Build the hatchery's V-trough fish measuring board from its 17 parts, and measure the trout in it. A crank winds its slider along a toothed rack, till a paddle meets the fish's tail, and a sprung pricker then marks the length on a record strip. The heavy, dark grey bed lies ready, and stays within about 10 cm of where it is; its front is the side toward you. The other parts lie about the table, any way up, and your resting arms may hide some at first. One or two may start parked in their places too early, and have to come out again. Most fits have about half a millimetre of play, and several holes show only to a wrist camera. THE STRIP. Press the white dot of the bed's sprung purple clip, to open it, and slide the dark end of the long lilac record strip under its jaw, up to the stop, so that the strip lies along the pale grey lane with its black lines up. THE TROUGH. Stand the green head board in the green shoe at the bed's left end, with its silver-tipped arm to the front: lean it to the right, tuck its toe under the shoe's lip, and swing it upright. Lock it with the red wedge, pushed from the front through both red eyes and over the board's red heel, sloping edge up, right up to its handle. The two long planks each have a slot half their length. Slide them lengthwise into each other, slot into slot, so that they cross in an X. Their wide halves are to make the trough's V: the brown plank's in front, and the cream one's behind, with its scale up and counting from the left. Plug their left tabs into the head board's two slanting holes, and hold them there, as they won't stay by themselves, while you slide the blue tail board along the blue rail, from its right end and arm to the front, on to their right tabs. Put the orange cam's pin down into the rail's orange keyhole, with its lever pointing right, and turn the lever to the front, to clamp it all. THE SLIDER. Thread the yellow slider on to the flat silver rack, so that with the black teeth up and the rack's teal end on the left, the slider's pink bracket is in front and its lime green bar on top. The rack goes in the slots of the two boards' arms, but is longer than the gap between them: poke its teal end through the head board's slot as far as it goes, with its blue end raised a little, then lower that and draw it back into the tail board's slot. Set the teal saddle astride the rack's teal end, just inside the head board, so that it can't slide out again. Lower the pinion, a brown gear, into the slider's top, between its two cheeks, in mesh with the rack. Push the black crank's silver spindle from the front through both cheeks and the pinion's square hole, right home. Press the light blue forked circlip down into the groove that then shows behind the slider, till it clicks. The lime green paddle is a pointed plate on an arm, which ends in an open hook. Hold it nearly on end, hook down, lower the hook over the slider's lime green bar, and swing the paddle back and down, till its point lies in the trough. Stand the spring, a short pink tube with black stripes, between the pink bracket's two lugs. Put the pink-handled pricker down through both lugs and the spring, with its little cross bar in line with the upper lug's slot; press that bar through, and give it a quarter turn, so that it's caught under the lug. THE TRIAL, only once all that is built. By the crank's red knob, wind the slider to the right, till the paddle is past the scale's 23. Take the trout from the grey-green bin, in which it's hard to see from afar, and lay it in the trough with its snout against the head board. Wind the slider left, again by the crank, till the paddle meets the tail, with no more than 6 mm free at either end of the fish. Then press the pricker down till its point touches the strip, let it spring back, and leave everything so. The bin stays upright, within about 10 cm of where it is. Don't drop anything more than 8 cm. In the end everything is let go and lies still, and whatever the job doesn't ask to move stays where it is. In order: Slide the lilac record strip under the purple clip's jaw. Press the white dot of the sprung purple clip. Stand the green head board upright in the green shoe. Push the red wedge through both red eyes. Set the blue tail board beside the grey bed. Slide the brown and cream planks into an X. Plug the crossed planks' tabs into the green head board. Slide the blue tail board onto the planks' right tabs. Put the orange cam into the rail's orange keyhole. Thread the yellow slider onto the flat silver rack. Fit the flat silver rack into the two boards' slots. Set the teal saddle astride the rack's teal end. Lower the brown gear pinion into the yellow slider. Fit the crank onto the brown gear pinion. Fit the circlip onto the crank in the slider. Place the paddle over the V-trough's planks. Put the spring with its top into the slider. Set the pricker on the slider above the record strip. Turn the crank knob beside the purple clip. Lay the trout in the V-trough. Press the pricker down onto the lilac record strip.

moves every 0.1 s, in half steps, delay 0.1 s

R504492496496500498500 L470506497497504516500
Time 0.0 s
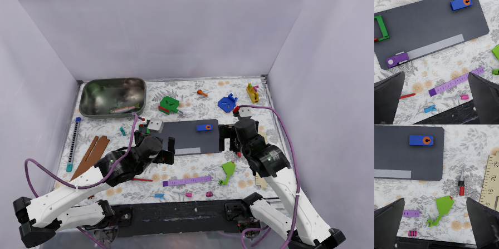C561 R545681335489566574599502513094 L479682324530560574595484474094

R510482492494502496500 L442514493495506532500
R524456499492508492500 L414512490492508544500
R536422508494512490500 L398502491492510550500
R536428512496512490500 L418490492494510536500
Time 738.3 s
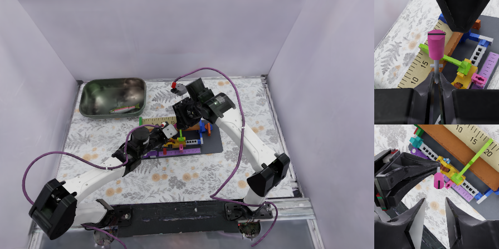C561 R493678348441576526567528569032 L485698350568528567558535427005

hold
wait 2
R496504506
R491510512502502500500
R487518517
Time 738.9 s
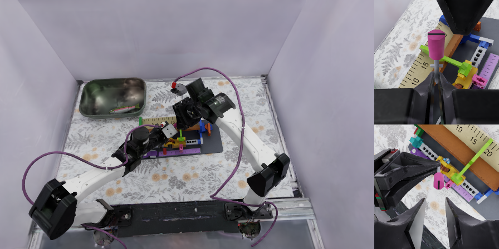C561 R493678348441577526567528568032 L485697350568527568559535427005

R483524519
R481526521
R481526519
R483516515
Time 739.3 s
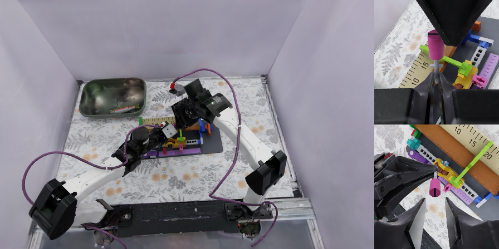C561 R492682350442577526568528568032 L485697350568527568559535427005

R483514511
R484512509
R482514509
R484516507
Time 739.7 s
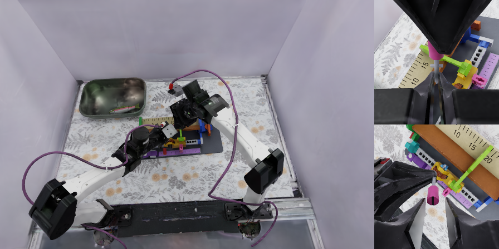C561 R490684351441577527568528568032 L485697350568528567558535427005

R484518507
R484518505500502498500
R486514507
R490508506
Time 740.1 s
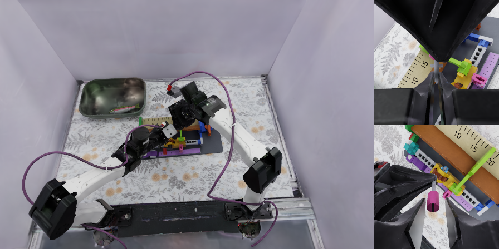C561 R489687352442577526568528568032 L485698350568528567558534426005

R492500506
R494494506
R494494504
R494494504
R494494504
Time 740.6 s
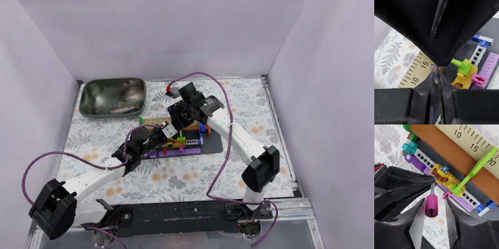C561 R488688352443578526568528568032 L485697350568528567558534426005

R496494504
R498494502
R500496502
R500496502
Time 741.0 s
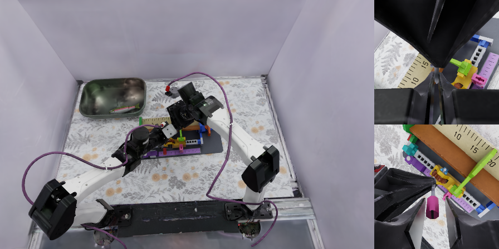C561 R488688352443577527568527568032 L485697350568528567558534427005

R500496502
R500496500
R500496500
R500496500
hold
R500496500
R500496500
hold
R500496500500500502468
R500496500500500502468
R500496502502500500480
R502498504502500500485
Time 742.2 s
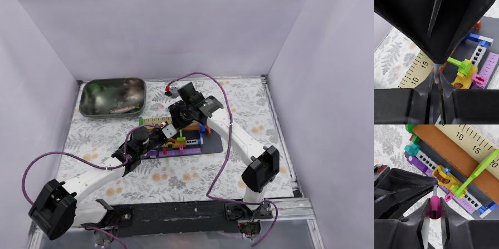C561 R487688352442577526568529568016 L485697350568528567558534427006

R502498504502500500485
R502498502502500500485
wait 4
L500500502500500500527
L500500502500500500527
L500500502500500500524
hold
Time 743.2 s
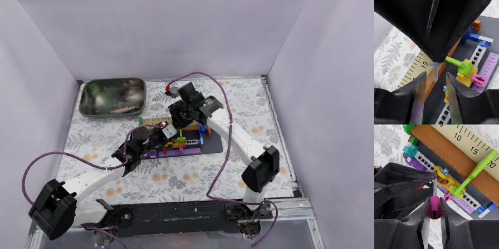C561 R487688353442577527569527567016 L485697350568528567558534427030

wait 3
L487500487498500502500
L477500477
L473500471
L471496473
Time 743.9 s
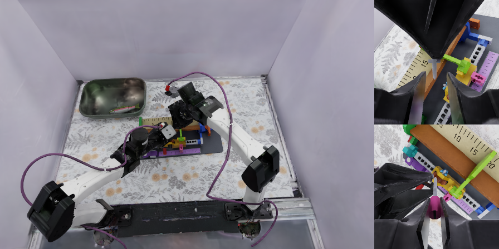C561 R487688353442577528568527568016 L484697349568528568558535427031

L475498479
L477502481
L479506481
L481508481
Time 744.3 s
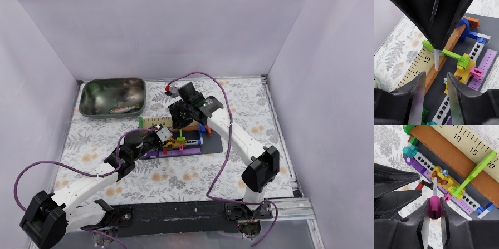C561 R487688353442577528568527568016 L481694346568526568559535427031

L483508483496500502500
L483508483
L485508485
L488508489
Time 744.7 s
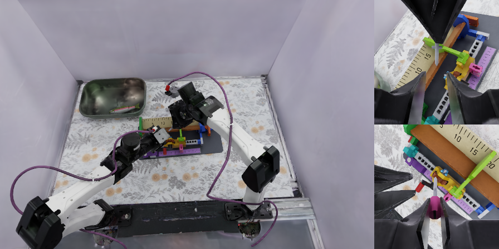C561 R487687353442577528568527568016 L479693344568526569560535428031

L492510494
L496514496
L496514496
L496514496
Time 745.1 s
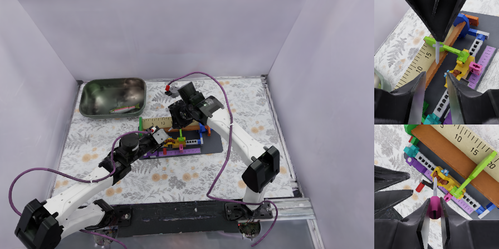C561 R487687352442576527568527568016 L478692343568526569560535428031

L496512496
L498510496
L500504496
hold
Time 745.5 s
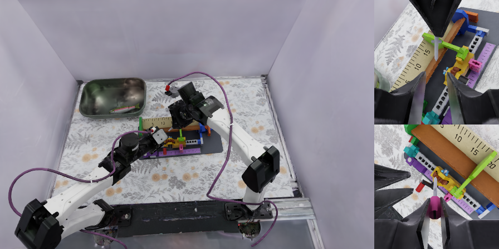C561 R487687352442576527568527568016 L477694343567528568559534427031

hold
hold
hold
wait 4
R508502496494502496490 L483506513488500507529
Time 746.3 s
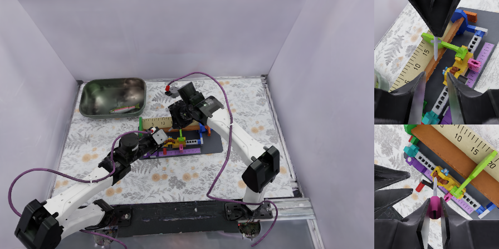C561 R487687352442577527568528568016 L477694343568528568559534427031

R516502493490506494490 L465512524475498515529
R514502493488510491490 L446504546469494517521
R510498496490512492490 L443488559469490515500
R504494504492514492490 L449490554473492513500
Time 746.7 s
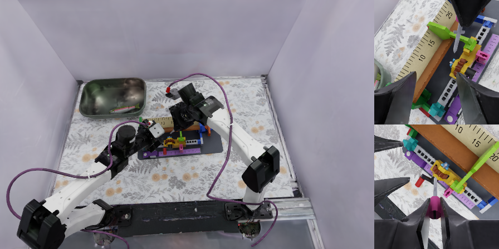C561 R489689350444580524569528566016 L471694348563538568561530426060

R502498510494520490490 L450500550471492513500
R501508512495524486490 L448506550471492515500
R499518512493526486490 L450506550473492513500
R500524510493528484490 L446508554473492513500
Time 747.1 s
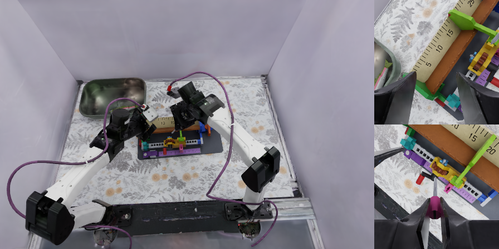C561 R490687350448582526574527562016 L462693357556549567565524428060

R500524510493530484490 L444510551471492513500
R501520512495530484490 L448510548473492513500
R502518508495532482490 L444514547471492513500
R504520506495534482490 L440520543469492513500
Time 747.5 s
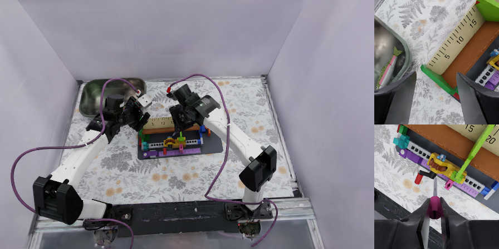C561 R490689349456586527581525553016 L453693367548560564569519431060

R506520504495532482490 L444518539471492511500
R510520500495532482490 L436522539469492511500
R512520499495534480490 L434524533466492508500
R512518499495532480490 L439520531468492509500
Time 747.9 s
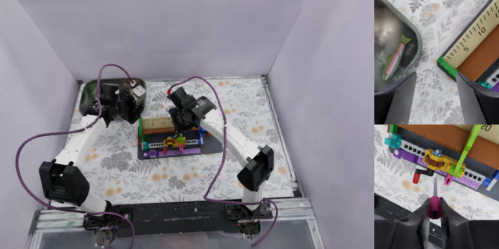C561 R491691347465589529588520543016 L443695374540570559573514433060

R514520493495534478490 L433522527466492506500
R519522489495534478490 L431526519464492506500
R520522491495532478490 L437522515466494504500
R520526491495532478490 L431522515468492503500
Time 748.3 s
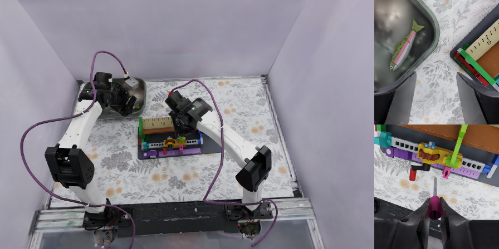C561 R492693344475592529593515533016 L432697382534578552577508437060

R520530493493532476490 L432522509468492501500
R518532495493532476490 L436518509470492499500
R512536503495528478490 L446516510478494497500
R506534508497522482490 L460516506484496497500
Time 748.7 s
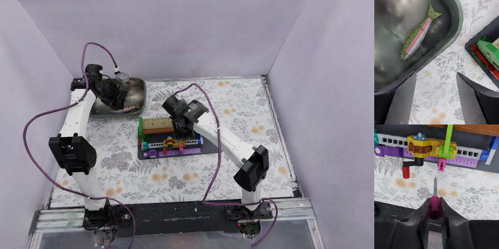C561 R494696341485595527597509522016 L421699387530584545581503442060

R503530514501518486490 L474514503488500495500
R501526518501516488490 L482508507492500496500
R499522518503514488490 L486506509496502496500
R499522516503512488490 L488508507
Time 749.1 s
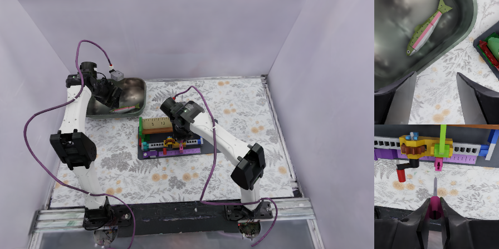C561 R494699341491596526599505516016 L415700389529585543583500444060

R499520516503510488490 L490508508496502496500
R499518514502510490490 L490506510
R499516516502510490490 L488508509496500496500
R501516516502510490490 L490508508
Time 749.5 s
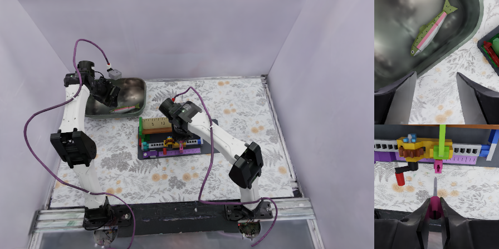C561 R494701342493597525599504514016 L413700391529585544584500445060

R501514516502508490490 L494508504
R501512514502508490490 L500508500
R501508514504506490490 L504508496
R503508512504506490490 L504506498
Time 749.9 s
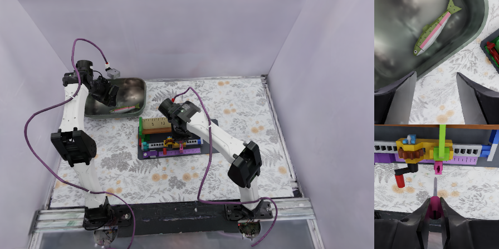C561 R494702342493597524599503513016 L411700392529585544584500446060

R503508512504506490490 L502506498
R504508510502506492490 L502504500
R504506506502504494490
R504502502
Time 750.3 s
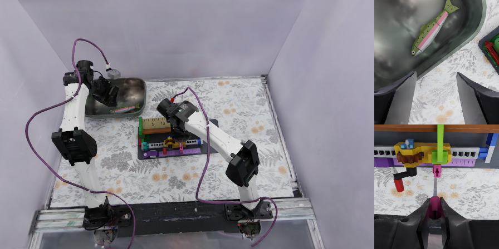C561 R494703343497597526599500512016 L412701392530586542583498445060

hold
hold
hold
hold
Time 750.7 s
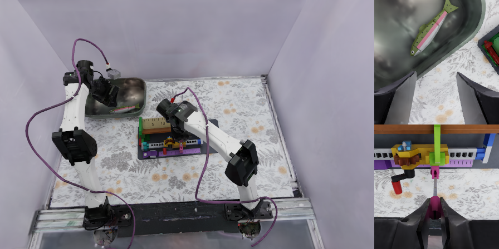C561 R494704344499596526599498511016 L412701392531586542583497445060

R498502502
R496506504502500504490
R496512504
R498520504
R498522502
R498520504
R496514506504500504490
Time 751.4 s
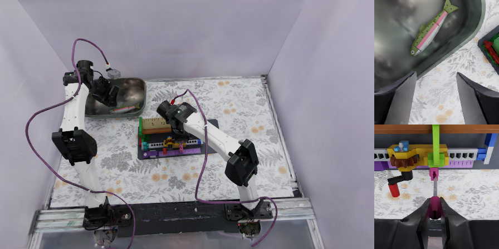C561 R494707343500597525599497511016 L412701392531586542583497445060

R494512506504500504490
R496516506
R496522506
R496522506
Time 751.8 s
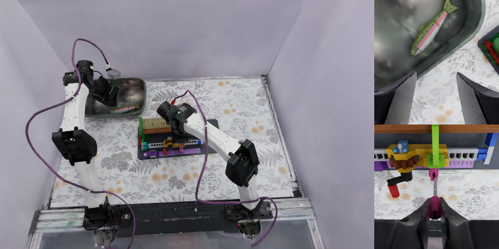C561 R495707343500597526599498511016 L412701392531586542583497445060

R496522506
R496522506
R496522506
R496522506
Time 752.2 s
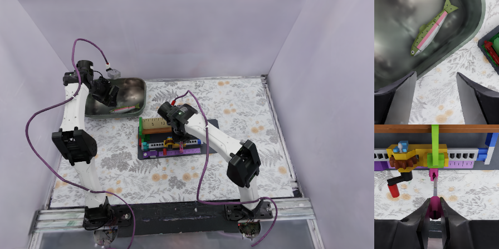C561 R495707343499596526599498511016 L412701392531586542583497445060

R496522506
R494520506
R494520506
R494520508
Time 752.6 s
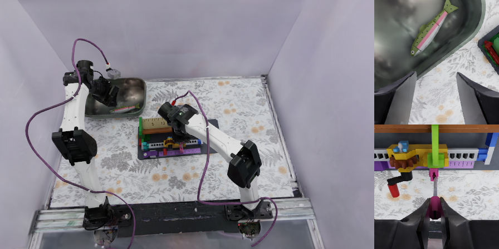C561 R495707343498596527599499511016 L412701392531586542583497445060

R494520508
R494520508
R494520506
R494520506
R496516504
R500510502498500498490
R498504502
R496496502
R496494502
R496492502
R496488500
R496478500
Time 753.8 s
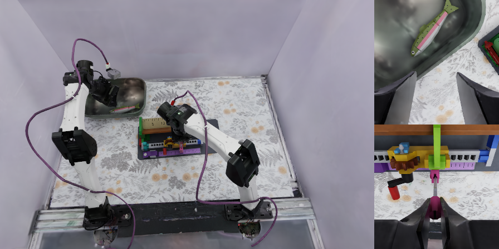C561 R494708344499596526599498511016 L412701392530585542583498445060

R498478500
R502482496
R504488494
R504490494
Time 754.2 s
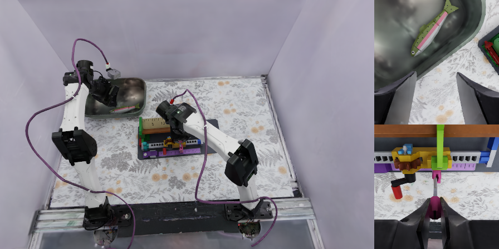C561 R493707344498596527599499511016 L412701392530585542583498445060

R504488496
R504490496
R504490496
R502494496
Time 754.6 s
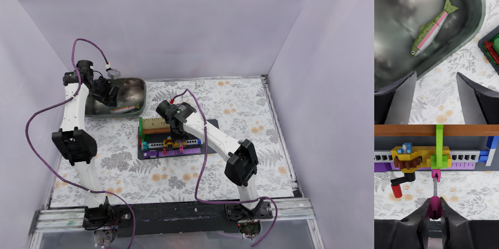C561 R493706344499596527599498511016 L412701392530585542583498445060

R502496498
hold
hold
hold
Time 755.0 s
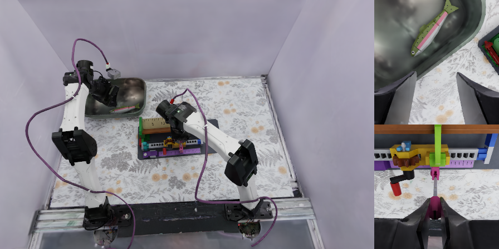C561 R494705344499597526599498511016 L412701392530585542583498445060

hold
R500502504500500502490
R500502506
R500504506500502504490
R500506506
R498508506
R498510508
R498512506
R498516506
R500518504
R502520504
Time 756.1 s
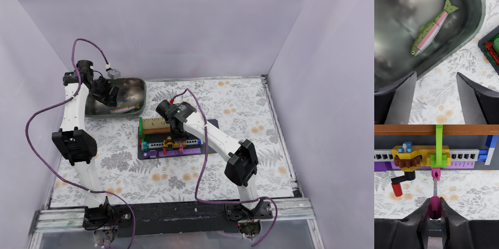C561 R493706344499596527599498511016 L412701392530585542583498445060

R502520502
R502518502
R502514502
R502510502
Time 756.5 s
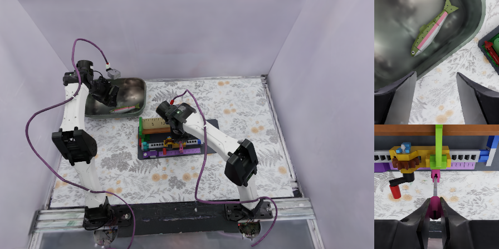C561 R494707344499597526599498511016 L412701392530585542583498445060

R502508504
R502506502
R502506502
R502502502
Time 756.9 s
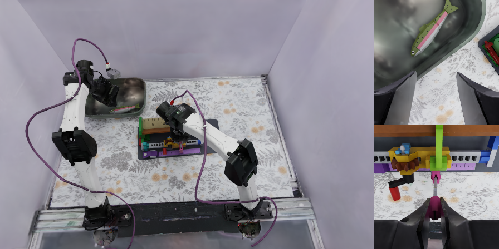C561 R494709344499597526599498511016 L412701392530585542583498445060

R502498502
R500494500
R500492498
R500488500
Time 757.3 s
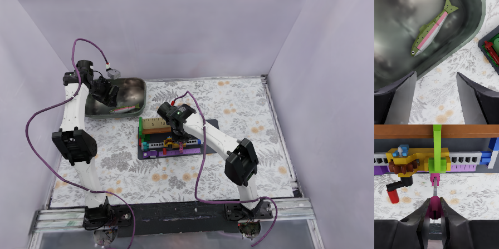C561 R494710344499597525599498510016 L412701392530585542583498445060

R500490500
R500492500
R500496500
hold
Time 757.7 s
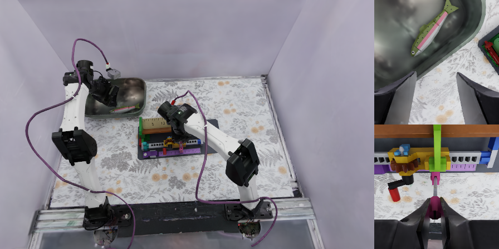C561 R494709344498597526600499510016 L412701392530585542583498445060

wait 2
R498504502
R496508502
R496516502502500500490
R496522502
R496526502
R494524504
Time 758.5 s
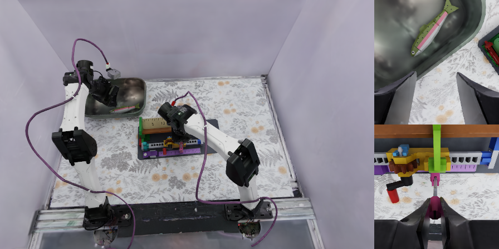C561 R494711344498597526600499510016 L412701392530585542583498445060

R496522502
R496522502
R498518502
R496514502
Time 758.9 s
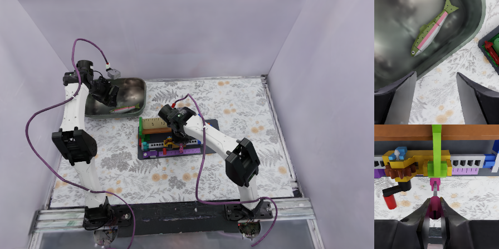C561 R494714344498597526600499510016 L412701392530585542583498445060

R496512502
R498512500
R498512500
R498514500
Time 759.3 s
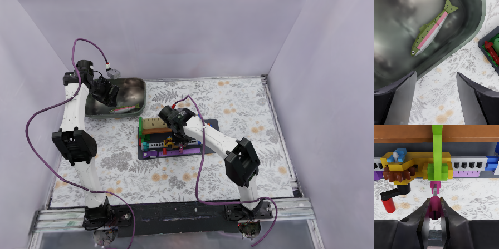C561 R494716344498597526600499510016 L412701392530585542583498445060

R498514500502498500490
R498514500
R498510498
R498504500
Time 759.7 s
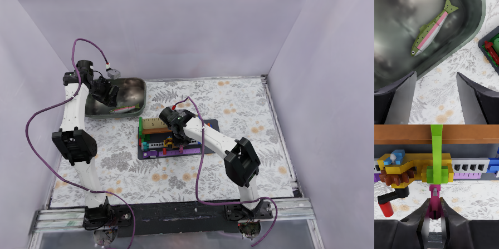C561 R494718344498597526600500510016 L412701392530585542583498445060

hold
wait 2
R500502500
R498504500
R498508500
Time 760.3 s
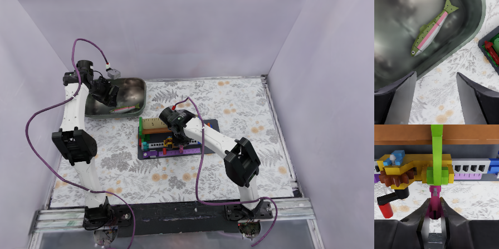C561 R494719344498596526600500510016 L412701392530585542583498445060

R498510502
R500510500
R500510500
R500508500
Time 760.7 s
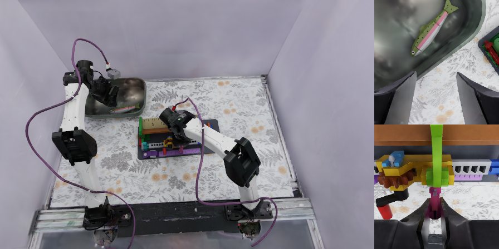C561 R494720344497596526600500510016 L412701392530585542583498445060

R500506500
R500506500
R500506500
R500506500
R500506500
R500506502
R502504502
R502504502
R500504502
R500504500
hold
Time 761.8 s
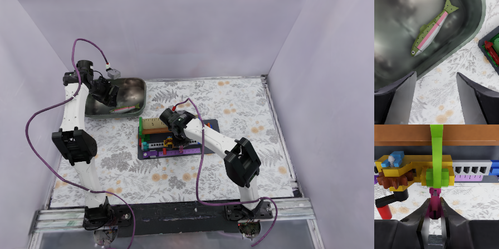C561 R494720344497596527599500510016 L412701392530585542583498445060

R502504502
R502504502
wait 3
R498504500
R496504498
R496506496
R496508496500498498490
R498508496
R498506496
R498506496
R498504496
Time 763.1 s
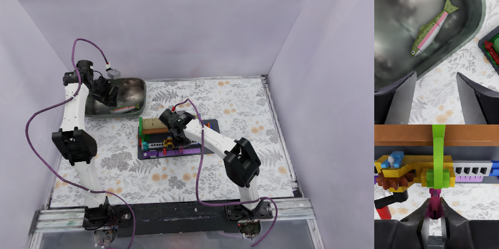C561 R494721344497596527599500511016 L412701392530585542583498445060

R498504496
R498504496
R498504498
R498504498
R498504498
R498504498
R498504498
R498502498
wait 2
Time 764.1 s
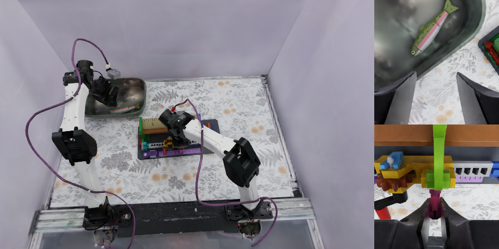C561 R494721344498596527599499511016 L412701392530585542583498445060

hold
R496498500500488502490
R496498500502476502490
R496498500502464502490
R496500498502458502490
R498496500502456502490
